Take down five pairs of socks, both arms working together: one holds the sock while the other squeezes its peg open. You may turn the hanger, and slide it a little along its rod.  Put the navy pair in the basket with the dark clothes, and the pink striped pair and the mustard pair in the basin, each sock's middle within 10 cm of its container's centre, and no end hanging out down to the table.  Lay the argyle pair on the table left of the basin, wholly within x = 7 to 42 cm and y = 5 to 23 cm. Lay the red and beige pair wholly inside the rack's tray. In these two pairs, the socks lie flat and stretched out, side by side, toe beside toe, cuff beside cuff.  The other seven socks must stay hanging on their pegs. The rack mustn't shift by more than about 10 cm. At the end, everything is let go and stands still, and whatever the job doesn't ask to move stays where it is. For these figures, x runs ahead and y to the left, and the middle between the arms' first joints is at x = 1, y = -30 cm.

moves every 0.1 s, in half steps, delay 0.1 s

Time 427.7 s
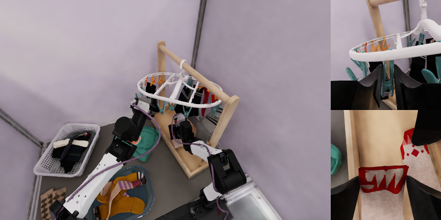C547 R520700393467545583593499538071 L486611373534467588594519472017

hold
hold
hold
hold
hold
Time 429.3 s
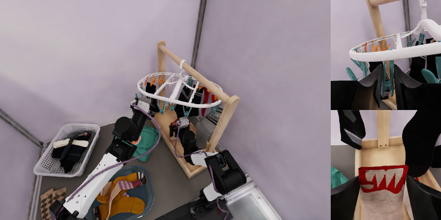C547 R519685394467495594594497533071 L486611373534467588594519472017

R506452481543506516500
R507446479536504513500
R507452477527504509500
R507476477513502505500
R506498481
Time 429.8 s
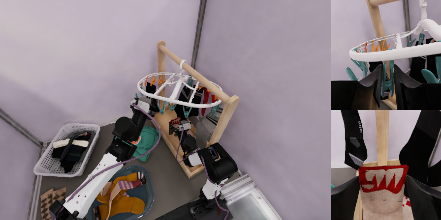C547 R519676393469472591595497531071 L486611373534467588594519472017

R506512481484502496500
R507518479467502491500
R508520480453502487500
R508528482444502483500
R505546489436502482500
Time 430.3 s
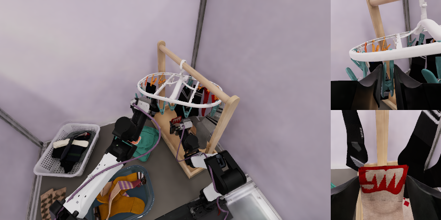C547 R520669391468478592595497532071 L486611373534467588594519472017

R504568491429504479500
R507578488424504479500
R510576482424504479500
R514570478426504480500
R514562471428504481500
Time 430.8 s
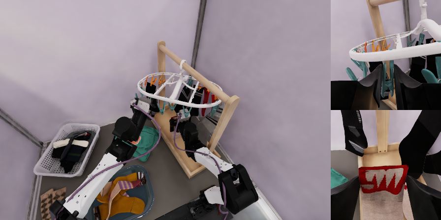C547 R519670392468508594594497533071 L486611373534467588594519472017

R516558468430504482500
R515556465430504482500
R514560467443504485500
R516566468457504489500
R515556469471504492500 L502504501
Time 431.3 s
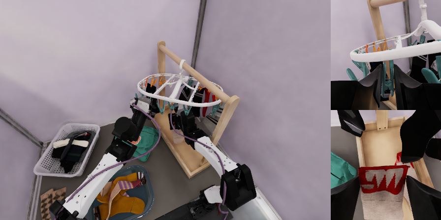C547 R519672392470538588594498533071 L486611373533466588594519472017

R512538477480504496500 L502504501
R509526484486504498500 L502504501
R507520488489504500500
R504514491493502501500
R502508494
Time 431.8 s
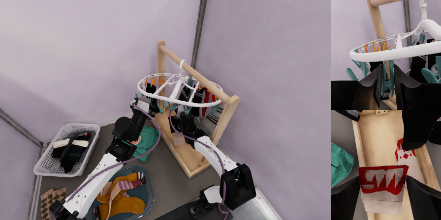C547 R521677389472547584595498533071 L486611373533467588594519472017

R503504497
hold
hold
hold
hold
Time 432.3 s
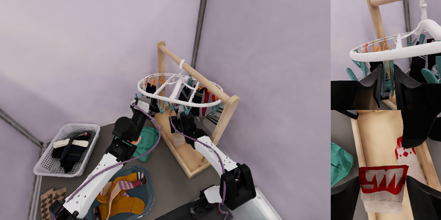C547 R521678388473548583595499532071 L486611373533467588594519472017

hold
R513510484500504500500
R525518471500506500500
R537526459500510500500
R542524457502512501500
R545520460504514500500
R547522461504516500500
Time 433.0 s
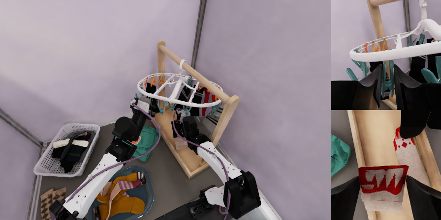C547 R525682382474550583595500530071 L486611373533467588594519472017

R531524487503512499500
R513524510501508498500
R498526530
R492532534497504497500
R488526538497502497500
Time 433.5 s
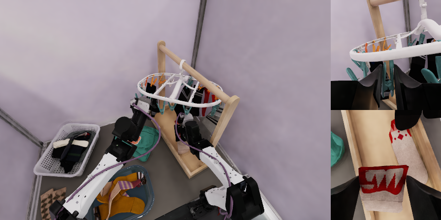C547 R528687380477551583596500527071 L486611373533467588594519472017

R482518542499498497500
R477506551503496499500
R471492559506492500500
R467486564506490500500
R465488563506488500500
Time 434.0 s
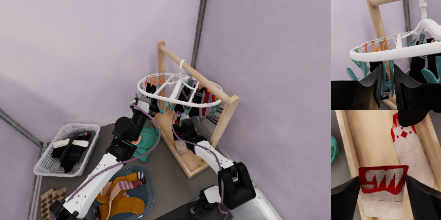C547 R525694386477556579596500528071 L486611373533467588594519472017

R467496560504488500500
R470506557503486499500
R470512557502486496500
R470516557502486496500
R469518554502486496500
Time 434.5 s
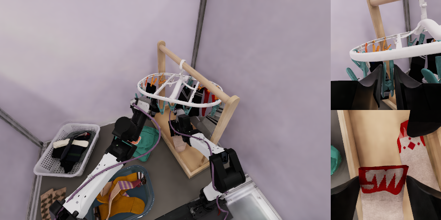C547 R520699395473560575594501533071 L486611373533467588594519472017

R470522550500486496500
R474526546496486494500
R478530543492486492500
R482536538489488491500
R484544532485488489500
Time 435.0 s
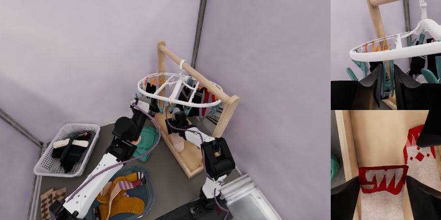C547 R516706403470564570592501539071 L486611373533467588594519472017

R488550523481488488500
R490552518478486486500
R494536508481488488500
R496532505481488488500
R497530501483490489500
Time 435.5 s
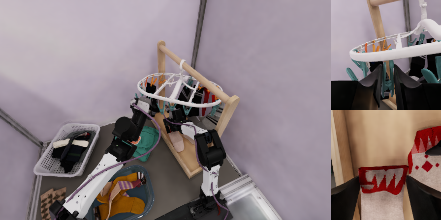C547 R514713406470572562591501542071 L486611373533467588594519472017

R497530503483490489500
R498526499484492491500
R499524497486492492500
R498522499486492492500
R498522504489490491500
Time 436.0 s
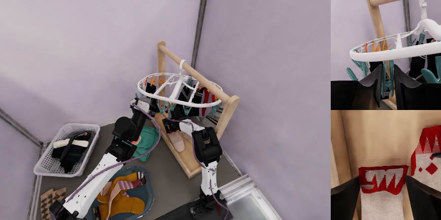C547 R513717407471579555589501545071 L486611373533467588594519472017

R498526504487490490500
R500528500487490490500
R501520498488492493500
R502512496492494494500
R502508494493494495500
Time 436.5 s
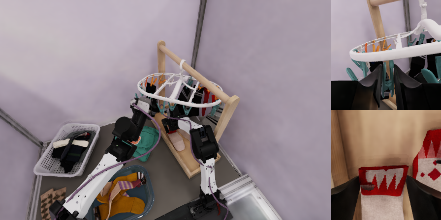C547 R513720408472582550588501547071 L486611373533467588594519472017

R502508496495494496500
R501506498497494497500
R500506500497494497500
R500506500
R501504498
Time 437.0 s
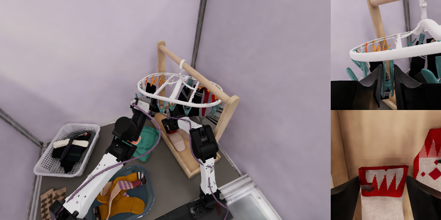C547 R513721408472583548587501549071 L486611373533467588594519472017

R501504498
hold
hold
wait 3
R500502500486500492500
R500506500472498484500
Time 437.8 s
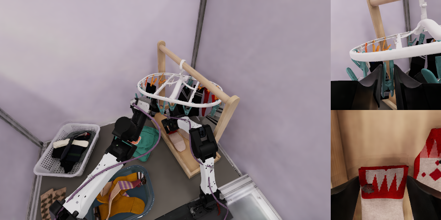C547 R513721408473584546587501550071 L486611373533467588594519472017

R503510499460496477500
R510520482451496471500
R514526462452496474500
R517526455460496477500
R517522453469498481500
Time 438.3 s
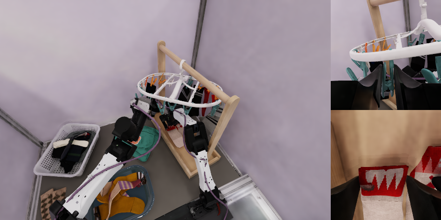C547 R511723413479593529586503551071 L486611373533467588594519472017

R514514467479498483500
R508510480485498485500
R505510489488500486500
R502512490489500489500
R503512488489500489500
